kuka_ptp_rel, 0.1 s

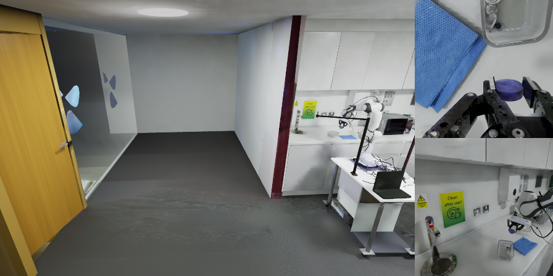R joints 2 -5 -2 -132 6 142 51, 561 5 128, 24 5 -97, 79 56 23, 39. Camera -2469 1889 1141, 93 0 -36, 0 -100 0

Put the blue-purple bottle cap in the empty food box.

PTP_REL {A1 -1.08, A2 1.58, A3 -0.98, A4 1.47, A5 -2.79, A6 0.48, A7 -0.33}
GRIP(0.0)
